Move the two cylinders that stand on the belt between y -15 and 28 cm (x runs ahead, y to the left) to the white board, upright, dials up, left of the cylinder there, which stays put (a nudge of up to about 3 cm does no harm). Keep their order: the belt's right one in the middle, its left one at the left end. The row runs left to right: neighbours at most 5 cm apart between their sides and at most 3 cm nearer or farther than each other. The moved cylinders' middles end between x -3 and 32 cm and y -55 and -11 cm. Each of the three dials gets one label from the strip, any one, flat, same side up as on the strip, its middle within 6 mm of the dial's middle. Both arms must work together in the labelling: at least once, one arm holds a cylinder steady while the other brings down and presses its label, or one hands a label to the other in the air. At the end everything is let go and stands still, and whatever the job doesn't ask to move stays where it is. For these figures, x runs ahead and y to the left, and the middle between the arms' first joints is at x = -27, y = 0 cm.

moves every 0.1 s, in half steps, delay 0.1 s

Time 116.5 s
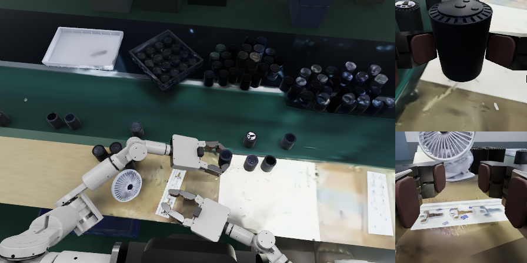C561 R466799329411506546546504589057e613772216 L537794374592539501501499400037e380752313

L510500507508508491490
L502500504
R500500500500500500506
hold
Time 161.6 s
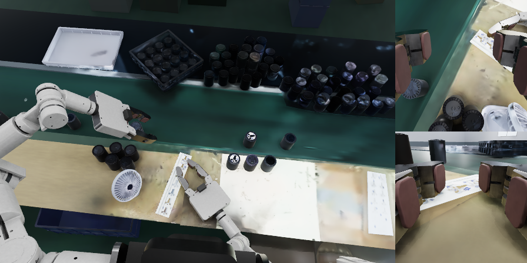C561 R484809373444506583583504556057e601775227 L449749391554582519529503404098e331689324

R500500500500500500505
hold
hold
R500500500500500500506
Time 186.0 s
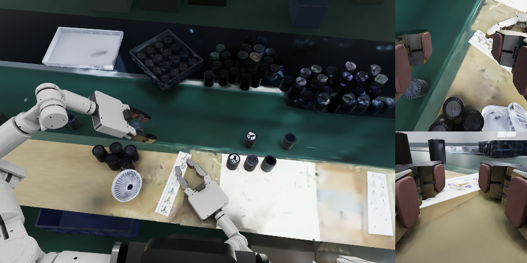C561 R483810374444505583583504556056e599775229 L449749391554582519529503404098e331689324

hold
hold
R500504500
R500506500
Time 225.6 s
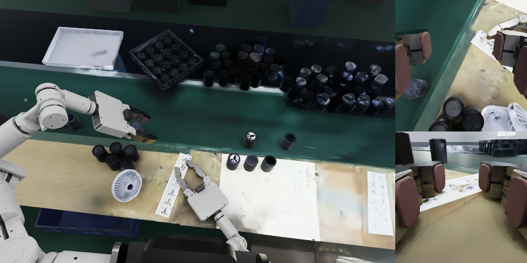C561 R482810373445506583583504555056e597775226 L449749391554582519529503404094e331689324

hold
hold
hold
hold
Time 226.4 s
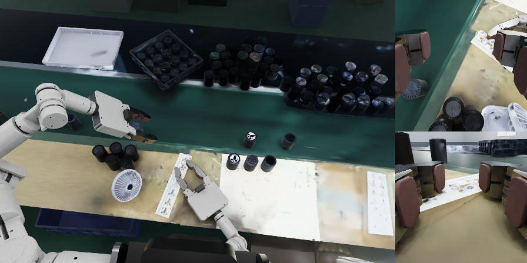C561 R482810373445506583583504555056e597775226 L449749391554582519529503404096e331689324

hold
hold
hold
hold
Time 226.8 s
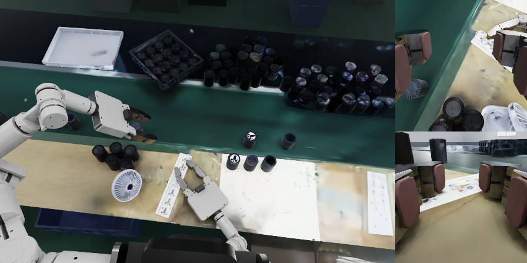C561 R482810373445506583583504555056e597775226 L449749391554582519529503404094e331689324

hold
hold
hold
hold
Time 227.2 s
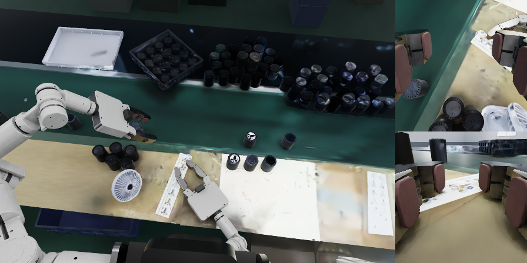C561 R482810373445506583583504555056e597775226 L449749391554582519529503404098e331689324

hold
hold
hold
hold
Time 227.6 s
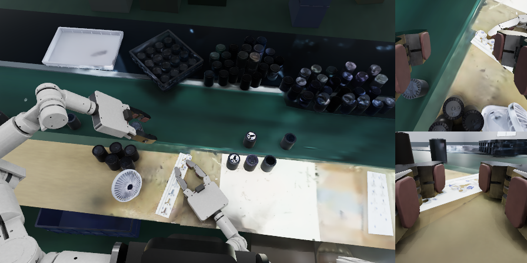C561 R482810373445506583583504555056e597775226 L449749391554582519529503404096e331689324

hold
hold
hold
hold
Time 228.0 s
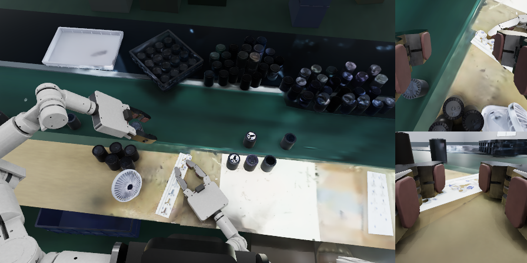C561 R482810373445506583583504555056e597775226 L449749391554582519529503404094e331689324

hold
hold
hold
hold
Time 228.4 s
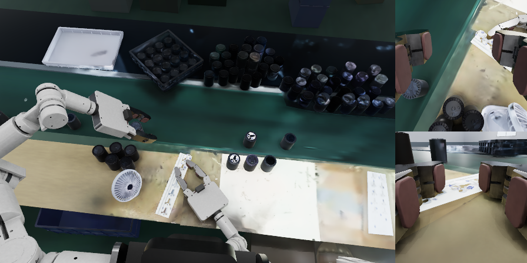C561 R482810373445506583583504555056e597775226 L449749391554582519529503404097e331689324

hold
hold
hold
hold
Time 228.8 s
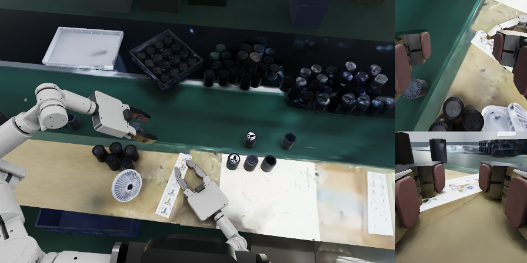C561 R482810373445506583583504555056e597775226 L449749391554582519529503404097e331689324

hold
hold
hold
hold
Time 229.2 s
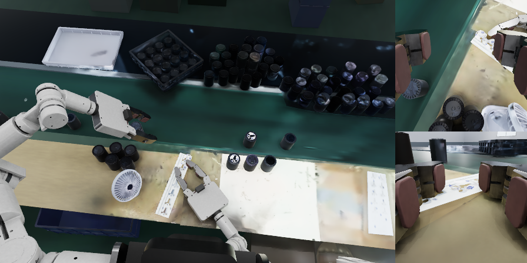C561 R482810373445506583583504555056e597775226 L449749391554582519529503404095e331689324

hold
hold
hold
hold
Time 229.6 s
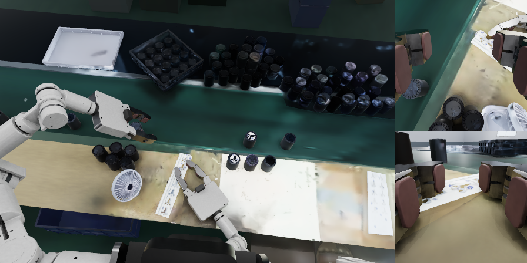C561 R482810373445506583583504555056e597775226 L449749391554582519529503404095e331689324

hold
hold
hold
hold
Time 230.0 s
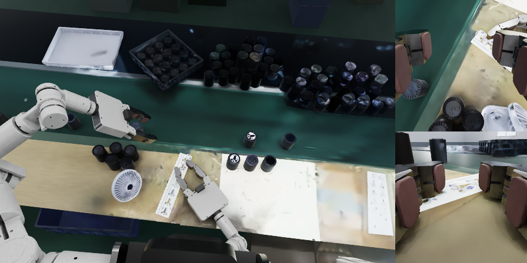C561 R482810373445506583583504555056e597775226 L449749391554582519529503404098e331689324

hold
hold
hold
R501494498
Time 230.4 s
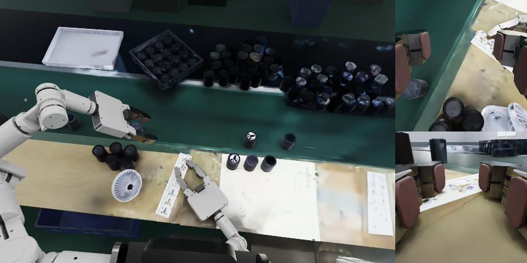C561 R482810373445506583583504555056e597775226 L449749391554582519529503404095e331689324

R501488498
R501492498
R504496498
R504498498
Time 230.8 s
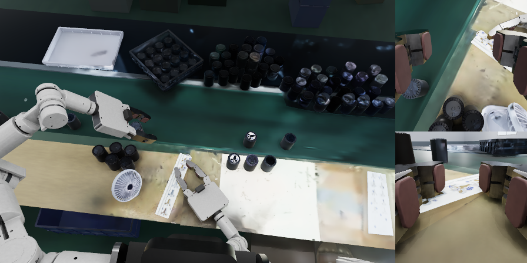C561 R482809372444506583583505556056e597775224 L449749391554582519529503404095e331689324

hold
R503502499
R500504500
R500506500
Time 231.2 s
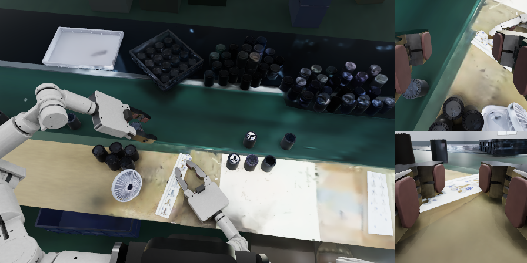C561 R483810372444506583583505556056e597775224 L449749391554582519529503404098e331689324

R500504500
R500504500
R500506500
hold
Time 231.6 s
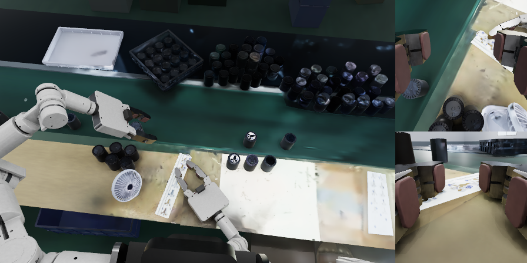C561 R483810372444506583583504555056e597775225 L449749391554582519529503404095e331689324

hold
R500504500
hold
hold
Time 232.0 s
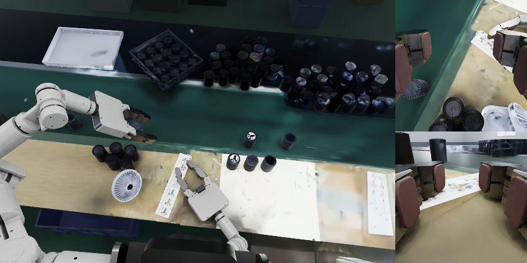C561 R483810372445506583583504555056e598775225 L449749391554582519529503404094e331689324

hold
hold
hold
hold
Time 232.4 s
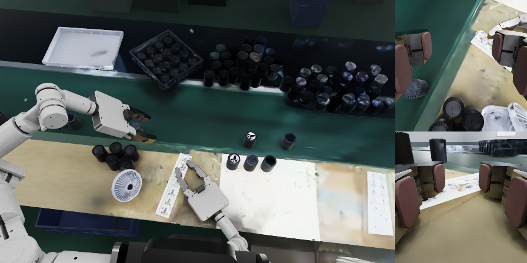C561 R483810372445506583583504555056e598775225 L449749391554582519529503404098e331689324

hold
hold
hold
hold
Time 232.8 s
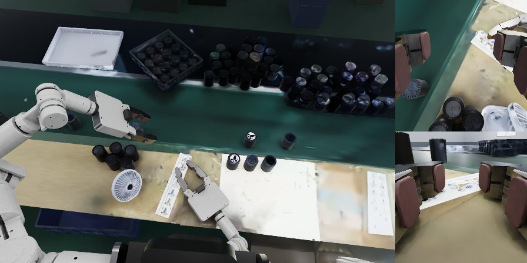C561 R483810372445506583583504555056e598775225 L449749391554582519529503404097e331689324

hold
hold
hold
hold
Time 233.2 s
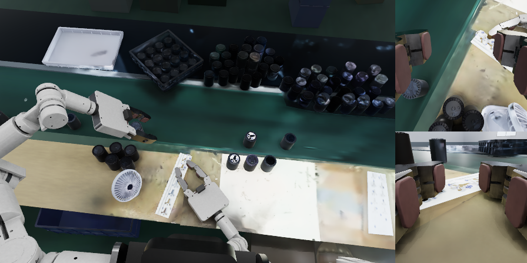C561 R483810372445506583583504555056e598775225 L449749391554582519529503404094e331689324

hold
hold
hold
hold
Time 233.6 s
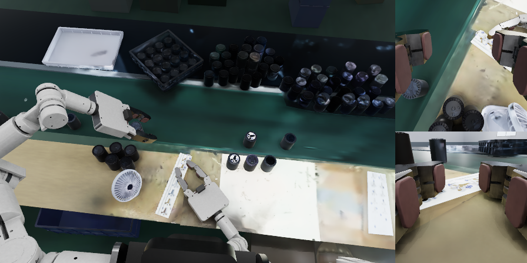C561 R483810372445506583583504555056e598775225 L449749391554582519529503404098e331689324

R500500500500500500495
R500500500500500500495
R500500500500500500496
R500498500500500500495
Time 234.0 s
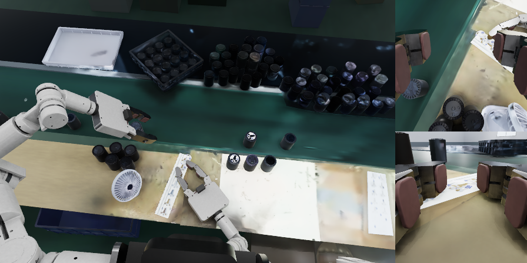C561 R483810372445506583583504555044e598775226 L449749391554582519529503404097e331689324

R500502500500500500509
hold
R500502500500500500512
hold
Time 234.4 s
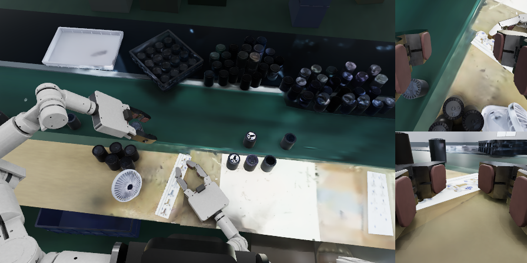C561 R483810372445506583583504555039e598775226 L449749391554582519529503404094e331689324

R500500500500500500508
hold
R500500500500500500505
hold
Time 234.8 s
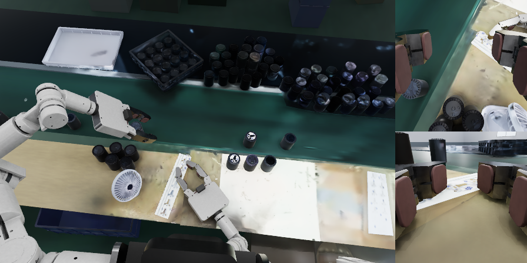C561 R483810372445506583583504555041e598775226 L449749391554582519529503404098e331689324

hold
hold
hold
hold
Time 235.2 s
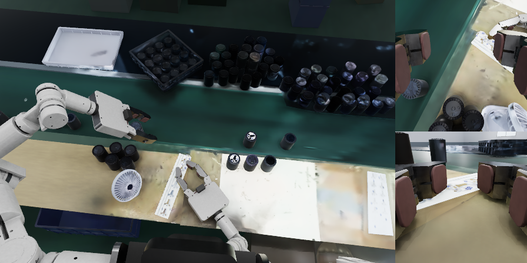C561 R483810372445506583583504555041e598775226 L449749391554582519529503404097e331689324

hold
hold
hold
hold
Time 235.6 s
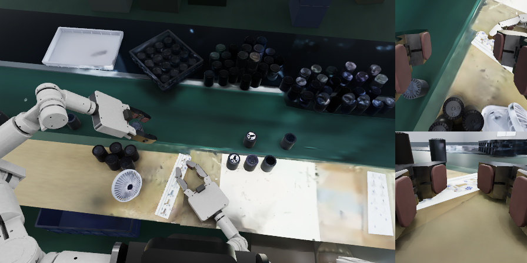C561 R483810372445506583583504555041e598775226 L449749391554582519529503404094e331689324

hold
hold
hold
hold
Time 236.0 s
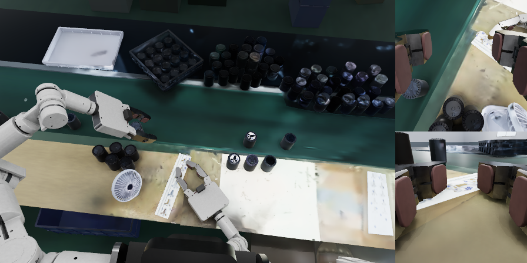C561 R483810372445506583583504555041e598775226 L449749391554582519529503404098e331689324

hold
hold
hold
hold
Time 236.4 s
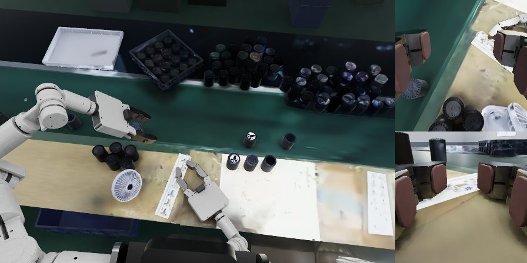C561 R483810372445506583583504555041e598775226 L449749391554582519529503404097e331689324

hold
hold
hold
hold
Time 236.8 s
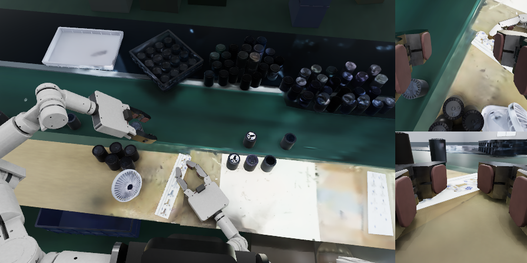C561 R483810372445506583583504555041e598775226 L449749391554582519529503404094e331689324

hold
hold
hold
hold
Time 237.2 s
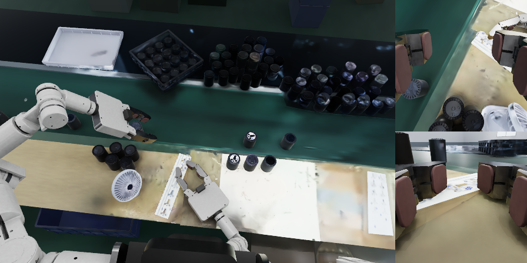C561 R483810372445506583583504555041e598775226 L449749391554582519529503404098e331689324

hold
hold
hold
hold
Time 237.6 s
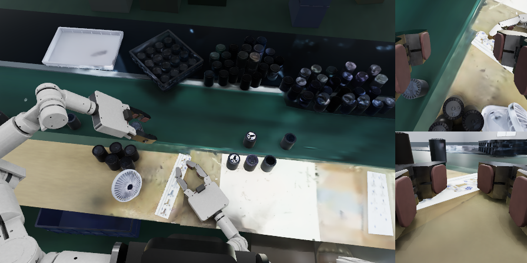C561 R483810372445506583583504555041e598775226 L449749391554582519529503404096e331689324

hold
hold
hold
hold
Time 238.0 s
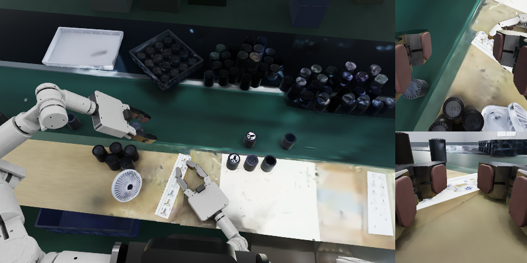C561 R483810372445506583583504555041e598775226 L449749391554582519529503404094e331689324

hold
hold
hold
hold
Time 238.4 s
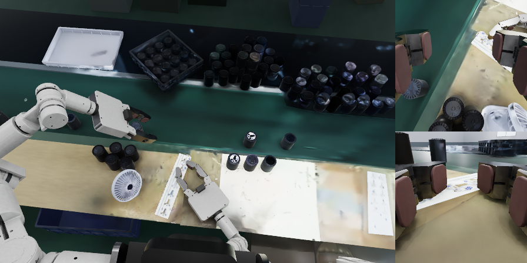C561 R483810372445506583583504555041e598775226 L449749391554582519529503404098e331689324

hold
hold
hold
hold
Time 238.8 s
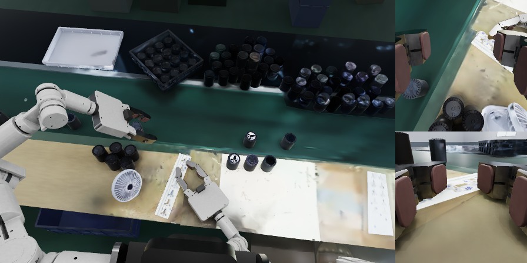C561 R483810372445506583583504555041e598775226 L449749391554582519529503404095e331689324

hold
hold
hold
hold
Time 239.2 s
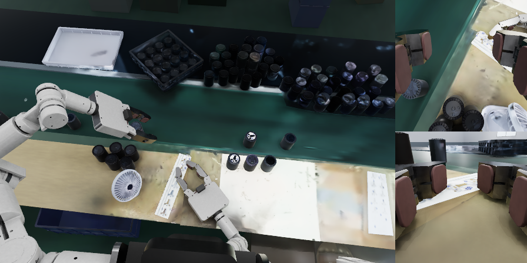C561 R483810372445506583583504555041e598775226 L449749391554582519529503404095e331689324

hold
hold
hold
hold
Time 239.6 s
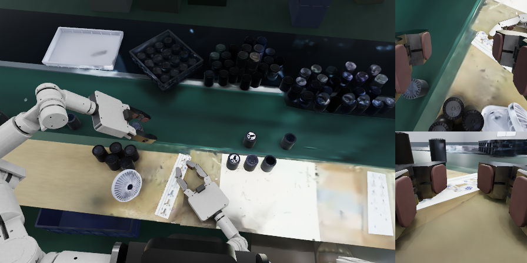C561 R483810372445506583583504555041e598775226 L449749391554582519529503404098e331689324

hold
hold
hold
hold
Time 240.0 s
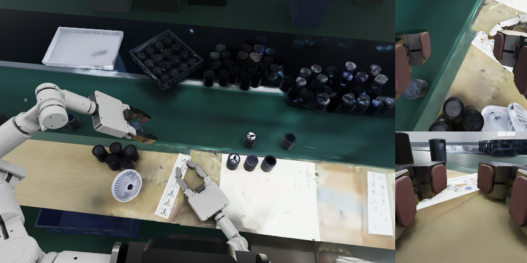C561 R483810372445506583583504555041e598775226 L449749391554582519529503404095e331689324

hold
hold
hold
hold
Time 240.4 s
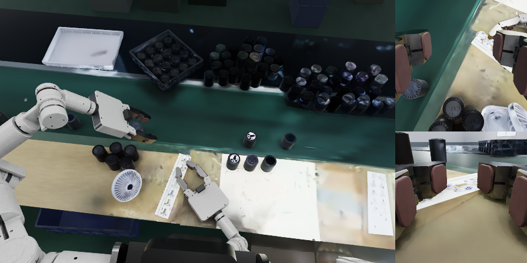C561 R483810372445506583583504555041e598775226 L449749391554582519529503404094e331689324

hold
hold
hold
hold
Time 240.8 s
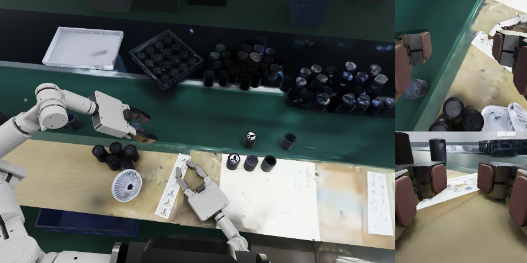C561 R483810372445506583583504555041e598775226 L449749391554582519529503404098e331689324

hold
hold
hold
hold
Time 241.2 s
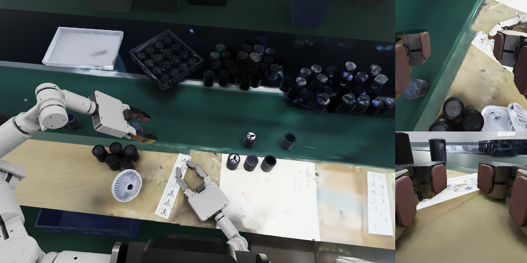C561 R483810372445506583583504555041e598775226 L449749391554582519529503404095e331689324

hold
hold
hold
hold
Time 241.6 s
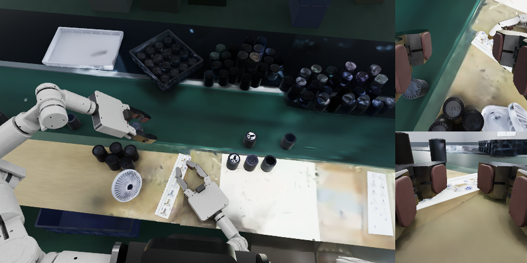C561 R483810372445506583583504555041e598775226 L449749391554582519529503404096e331689324

hold
hold
hold
hold
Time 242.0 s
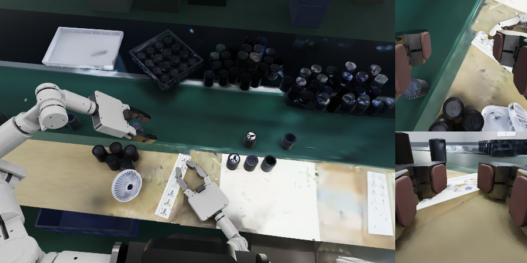C561 R483810372445506583583504555041e598775226 L449749391554582519529503404098e331689324

hold
hold
hold
hold
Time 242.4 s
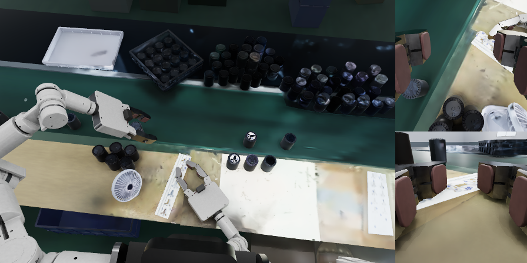C561 R483810372445506583583504555041e598775226 L449749391554582519529503404094e331689324

hold
hold
hold
hold
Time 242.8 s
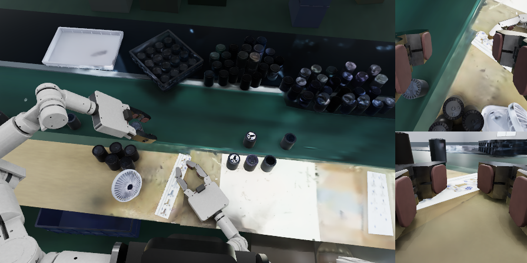C561 R483810372445506583583504555041e598775226 L449749391554582519529503404096e331689324

hold
hold
hold
hold
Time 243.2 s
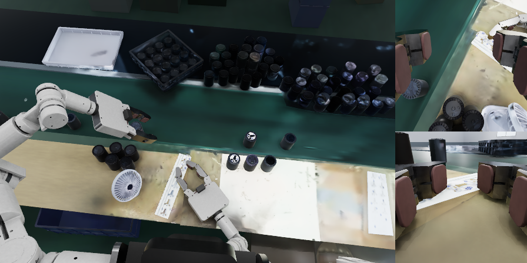C561 R483810372445506583583504555041e598775226 L449749391554582519529503404098e331689324

hold
hold
hold
hold
